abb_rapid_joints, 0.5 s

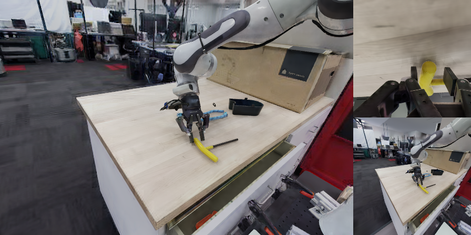R joints -9 37 22 -99 5 96 -155, 475 155 19, -63 17 -76, -27 -96 0, 42. Camera 108 563 397, 68 -55 -48, -59 -80 9
MoveAbsJ [-9.0,36.7,21.8,-99.0,5.1,96.3,-154.8], vmax, fine, tool0;
g_MoveTo 41.6;

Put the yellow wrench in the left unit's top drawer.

MoveAbsJ [-13.0,37.9,26.7,-99.1,2.2,96.8,-153.1], vmax, fine, tool0;
g_MoveTo 0.0;
